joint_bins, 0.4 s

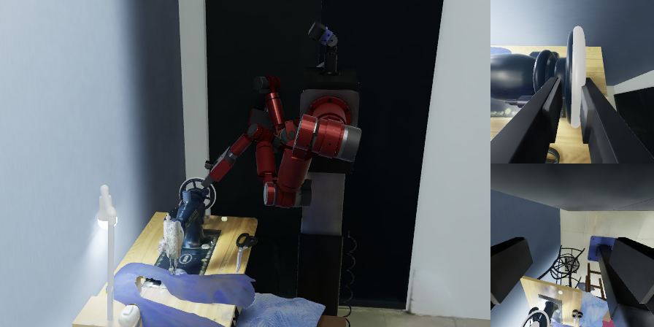R joints 143 -123 102 117 -60 -140 -132, 287 -430 214, 22 -1 -97, -97 -4 -22, 78. L joints -103 -118 164 -88 35 105 -63, 435 73 201, 65 1 -76, 0 -100 0, 16. Camera 42 1831 932, 13 -93 -34, -99 -14 0

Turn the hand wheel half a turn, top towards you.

128 128 128 128 128 128 128 255 159 126 131 126 169 112 137 49
